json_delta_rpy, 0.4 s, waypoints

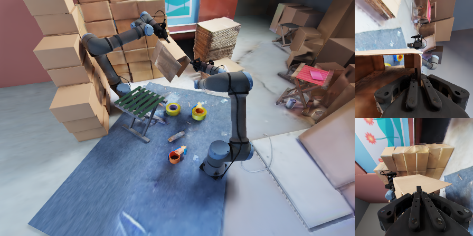R 499 133 380, -1 100 0, 0 0 -100, 0. L 412 312 527, 0 -88 -47, 0 -47 88, 3. Camera -573 -646 1034, 53 46 -71, 66 -75 0

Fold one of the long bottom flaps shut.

{"right": {"position": {"x": -26.7, "y": 3.3, "z": 3.3}}, "left": {"position": {"x": 23.9, "y": -3.0, "z": -1.6}, "grip": 0.00}}
